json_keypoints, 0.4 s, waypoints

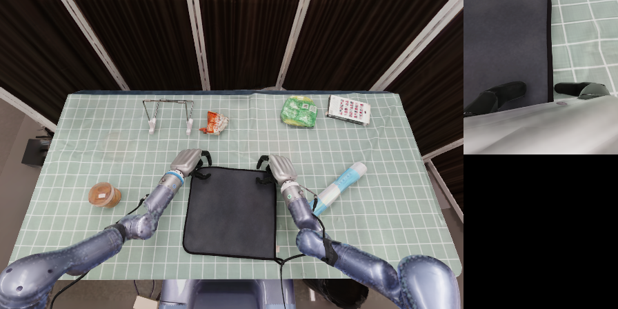R 492 -114 16, 2 71 -70, 100 -8 -5, 32, tips 4 99 112, -6 127 137, -12 84 79, -28 86 69, -45 90 61. L 504 57 19, -8 -70 -70, 100 -7 -5, 32, tips -6 95 117, 11 124 142, 15 85 83, 32 86 77, 51 89 73. Camera 263 -23 751, 38 0 -93, 0 -100 0
{"right": {"points": [488.8, -199.9, 100.6, 465.7, -112.4, 17.6, 517.4, -116.3, 15.3], "thumb": [4.2, 98.9, 111.9], "index": [-6.4, 127.0, 136.8], "middle": [-11.6, 83.9, 78.9], "ring": [-27.5, 85.7, 69.2], "little": [-44.7, 89.6, 60.9]}, "left": {"points": [514.2, 141.3, 103.7, 530.4, 55.0, 17.9, 478.6, 58.6, 20.3], "thumb": [-5.6, 95.1, 116.6], "index": [11.2, 124.4, 142.1], "middle": [15.3, 84.6, 83.5], "ring": [32.1, 86.0, 77.5], "little": [51.4, 88.9, 73.4]}}

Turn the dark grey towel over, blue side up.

{"right": {"points": [486.7, -199.1, 89.7, 464.6, -112.1, 6.3, 513.3, -115.7, 4.0], "thumb": [4.1, 98.5, 112.6], "index": [-6.3, 127.9, 136.9]}, "left": {"points": [513.7, 142.3, 92.7, 528.5, 56.4, 6.7, 479.6, 59.7, 9.0], "thumb": [-5.5, 94.7, 117.3], "index": [11.2, 124.5, 142.1]}}
